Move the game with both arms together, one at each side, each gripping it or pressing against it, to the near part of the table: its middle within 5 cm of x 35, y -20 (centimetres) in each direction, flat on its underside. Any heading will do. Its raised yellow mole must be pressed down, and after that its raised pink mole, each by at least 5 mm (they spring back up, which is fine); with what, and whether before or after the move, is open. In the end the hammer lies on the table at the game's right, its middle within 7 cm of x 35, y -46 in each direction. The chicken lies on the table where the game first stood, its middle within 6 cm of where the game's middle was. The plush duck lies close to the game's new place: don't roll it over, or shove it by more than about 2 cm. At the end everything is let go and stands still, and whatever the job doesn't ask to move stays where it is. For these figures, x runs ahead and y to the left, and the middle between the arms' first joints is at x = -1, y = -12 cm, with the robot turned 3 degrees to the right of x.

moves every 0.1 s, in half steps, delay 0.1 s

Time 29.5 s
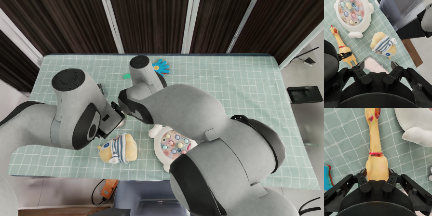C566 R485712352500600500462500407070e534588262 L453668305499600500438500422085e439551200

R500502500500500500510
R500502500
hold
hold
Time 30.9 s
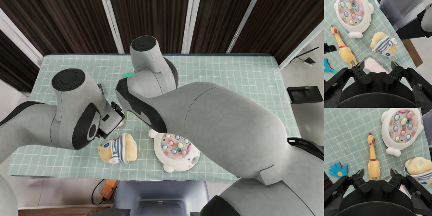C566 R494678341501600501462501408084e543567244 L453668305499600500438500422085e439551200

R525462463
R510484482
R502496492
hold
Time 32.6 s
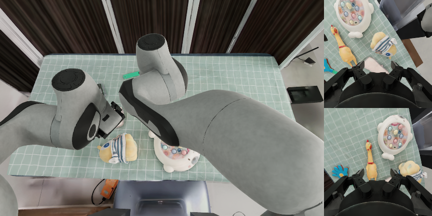C566 R498671335500600500462500407084e547561237 L453668305499600500438500422085e439551200

done
